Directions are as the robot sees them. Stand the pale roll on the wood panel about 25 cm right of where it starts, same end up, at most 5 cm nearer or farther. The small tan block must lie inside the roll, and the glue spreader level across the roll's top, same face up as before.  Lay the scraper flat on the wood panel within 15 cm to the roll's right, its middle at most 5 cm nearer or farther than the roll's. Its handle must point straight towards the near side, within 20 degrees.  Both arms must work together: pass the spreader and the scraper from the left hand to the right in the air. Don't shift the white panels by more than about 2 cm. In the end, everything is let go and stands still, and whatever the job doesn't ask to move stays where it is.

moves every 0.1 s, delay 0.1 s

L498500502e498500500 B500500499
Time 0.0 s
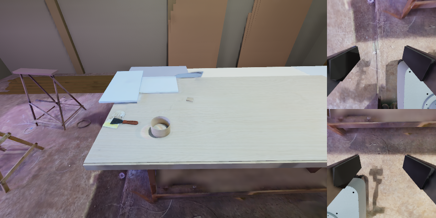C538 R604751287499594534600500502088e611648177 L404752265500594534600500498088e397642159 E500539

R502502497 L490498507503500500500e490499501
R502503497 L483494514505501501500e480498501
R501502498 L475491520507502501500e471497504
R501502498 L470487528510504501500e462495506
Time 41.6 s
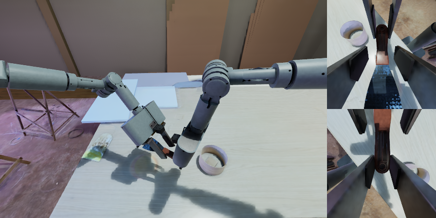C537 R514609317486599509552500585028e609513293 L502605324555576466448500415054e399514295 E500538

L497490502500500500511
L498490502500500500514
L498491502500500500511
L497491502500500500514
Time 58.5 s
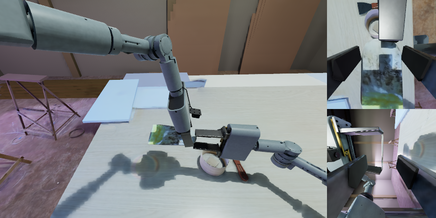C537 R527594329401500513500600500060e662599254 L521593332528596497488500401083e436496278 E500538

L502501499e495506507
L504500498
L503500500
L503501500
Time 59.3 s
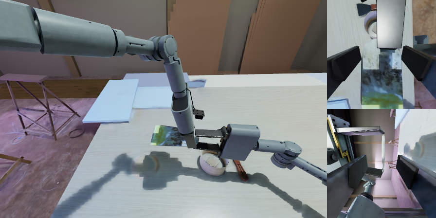C537 R527594329401500513500600500060e662599254 L524594331528596497488500401083e436498280 E500538

L503500499
L503500499
L502500500
hold
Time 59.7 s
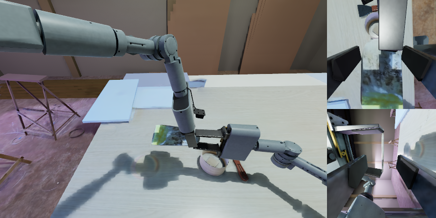C537 R527594329401500513500600500060e662599254 L524593332528596497488500401083e436499281 E500538

Le497504504
Le497504504
hold
hold
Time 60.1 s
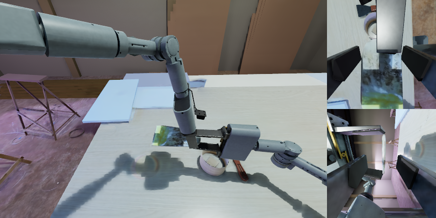C537 R527594329401500513500600500060e662599254 L525594331528596496488500401083e436500281 E500538

hold
hold
hold
hold
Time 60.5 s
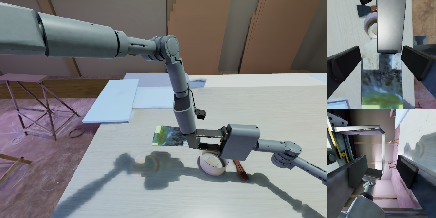C537 R527594329401500513500600500060e662599254 L525594331528596497488500401083e436500281 E500538

hold
R500500500500500500460
R500500500500500500460
R500500500500500500460
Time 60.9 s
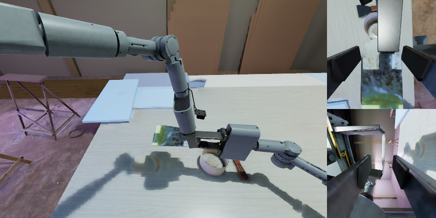C537 R527594329401500513500600500025e662599254 L525594331528596497488500401083e436500281 E500538

R500500500500500500475
R500500500500500500492
hold
hold
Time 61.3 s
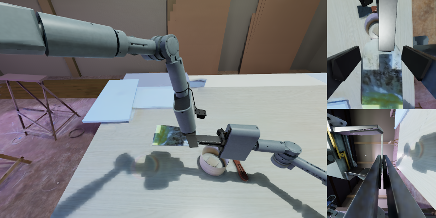C537 R527594329401500514500600500002e662599254 L525594331528596497488500401083e435500281 E500538

L500500500500500500514
L500499500500500500505
L500494499
L500490500
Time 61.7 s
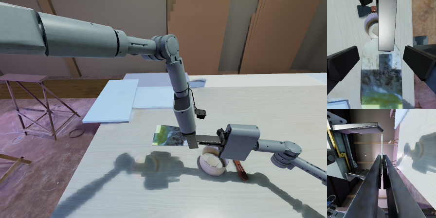C537 R527594329401500514500600500002e662599254 L525593331528596496488500401089e435500281 E500538

L499488501
L498487501
L498487501e494500502
L497487501e493501503
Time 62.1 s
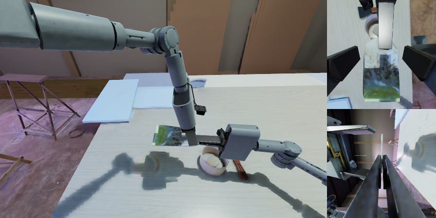C537 R527594329401500513500600500002e662599254 L524587331528596497488500401088e435499281 E500538

L499492500
hold
hold
hold
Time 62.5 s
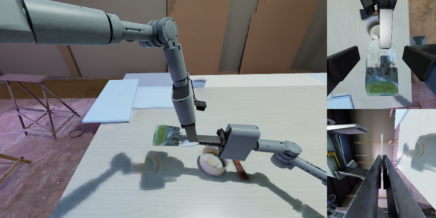C537 R527594329401500513500600500002e662600252 L524586332528596497488500401088e433498281 E500538

R509505503500501499499e502500496
R531520510500501497499e506503488
R556536513500500495499e510506479
R575546513500501494499e512507473
R581547506499501493499e513505472
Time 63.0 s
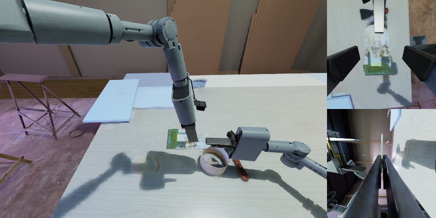C537 R548606333401506513506600501002e665601246 L524586331528596497488500401088e433498281 E500538

R571540499498501494499e511503476
R546525498498501497499e507501485
R518509499e503500495
R503501500
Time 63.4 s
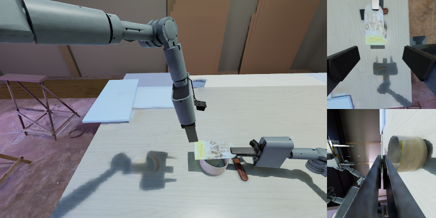C537 R569619332402512514512599498002e669602239 L524586331528596497488500401088e433498281 E500538

hold
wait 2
R502504499
R503509498
R502510498
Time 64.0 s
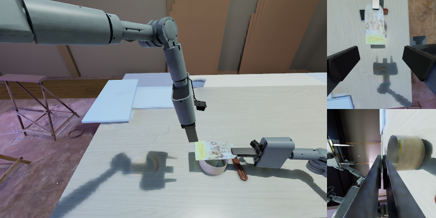C537 R569620332402512514512599499002e669603238 L524586331528596497488500401088e433498281 E500538

R501510499
R500508500
R500505500
R500502500500500500519
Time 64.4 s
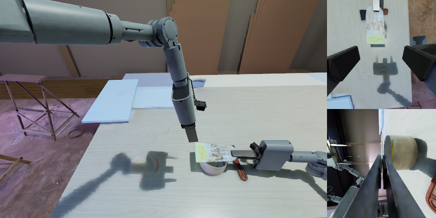C537 R570623332402512514512599499002e668604238 L524586331528596497488500401088e433498281 E500538

R500500500500500500519
R500500500500500500507
Re497504500
Re497504500
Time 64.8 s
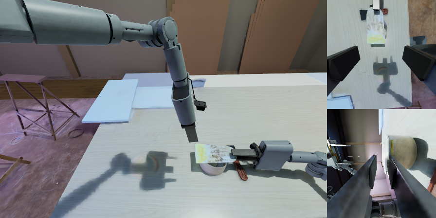C537 R570623332402512514512599499021e668604238 L524586331528596497488500401088e433498281 E500538

hold
R500500500500500500534
R500500500500500500534
R500500500500500500517
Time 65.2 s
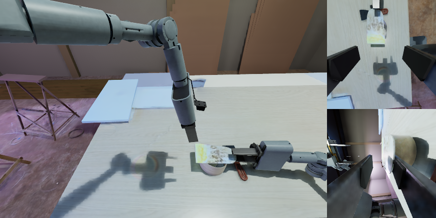C537 R570623332402512514512599499055e668605238 L524586331528596497488500401088e433498281 E500538

hold
hold
hold
R505498499500500500514
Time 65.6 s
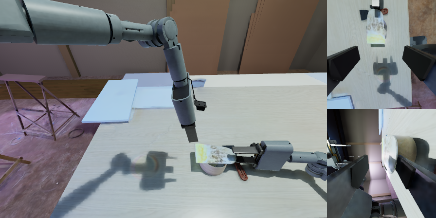C537 R570623332402512514512599499055e668604237 L524586331528596497488500401088e433498281 E500538

R510496498500500500514
R511496499500500499510
R511495499500500499507
R511493499
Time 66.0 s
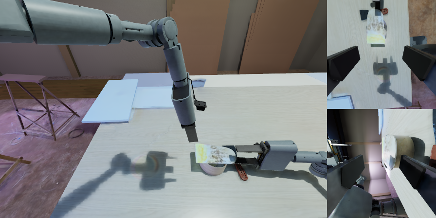C537 R574622331402513514513599499075e669603236 L524586331528596497488500401088e433498281 E500538

R511493499e501500497
R510492499500500500505e501501497
R510490500500500501505
R506494500
